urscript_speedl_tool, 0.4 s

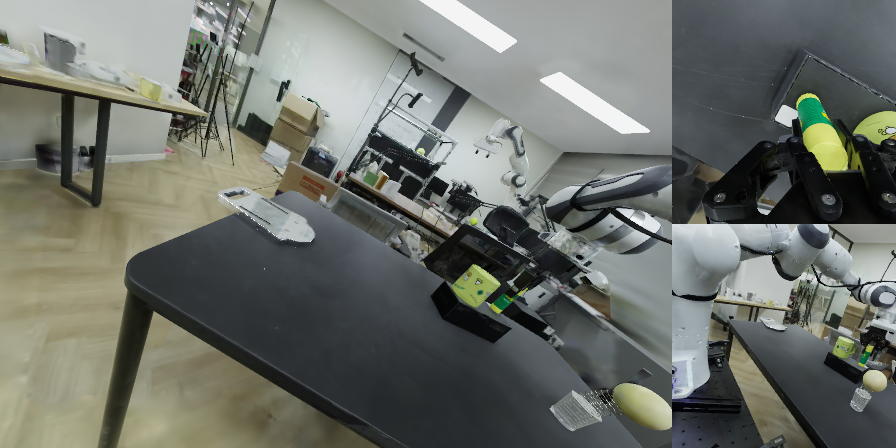R 698 148 510, -1 100 4, -90 0 -44, 31. Camera 306, 20 36 91, 88 -48 0

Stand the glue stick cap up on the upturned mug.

speedl(in_tool([-0.010, 0.002, -0.213, 0.00, 0.00, 0.00]), a=5)
rq_move(254)
